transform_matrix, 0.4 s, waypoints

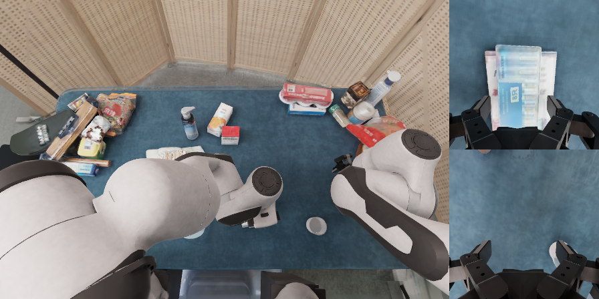R 368 -356 149, 0 1 -100, -95 -31 0, 84. L 303 -93 33, 0 0 -100, -28 96 0, 74. Camera 162 -15 888, 37 4 -93, 8 -100 -1
right matrix: 0.313 -0.950 0.002 0.368 -0.950 -0.313 0.007 -0.356 -0.006 -0.005 -1.000 0.149; gripper: 0.084
left matrix: -0.959 -0.283 -0.002 0.303 -0.283 0.959 0.004 -0.093 0.001 0.005 -1.000 0.033; gripper: 0.074

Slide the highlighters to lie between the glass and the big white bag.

right matrix: 0.313 -0.950 0.002 0.368 -0.950 -0.313 0.006 -0.356 -0.005 -0.004 -1.000 0.149
left matrix: -0.959 -0.285 -0.003 0.305 -0.285 0.959 0.004 -0.084 0.002 0.005 -1.000 0.091
